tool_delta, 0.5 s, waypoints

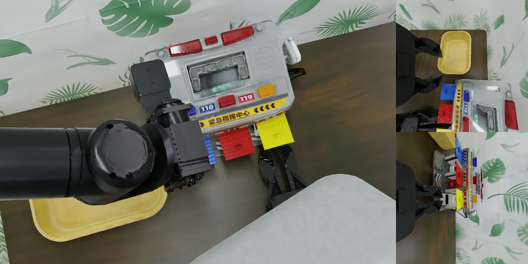R 137 976 172, -25 26 93, 97 0 26, 7. L -79 861 93, -23 97 -3, 93 23 28, 55. Camera 1013, 0 98 19, 100 0 0

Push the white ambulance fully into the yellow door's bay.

R516500558500501500499 L500500500500500500501
